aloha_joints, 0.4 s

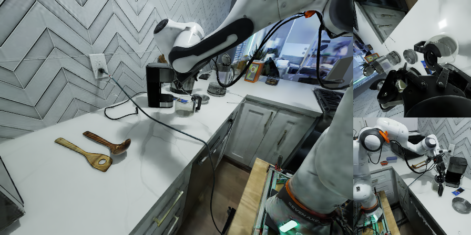R joints -7 7 7 -106 -43 107 39, 590 -159 169, -3 -64 -77, 39 70 -59, 88. Camera 195 458 411, 52 -67 -53, -77 -64 6
[-0.130, 0.130, 0.127, -1.846, -0.756, 1.869, 0.679, 1.00]

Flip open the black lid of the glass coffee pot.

[-0.190, 0.022, 0.077, -1.926, -0.711, 1.921, 0.537, 1.00]
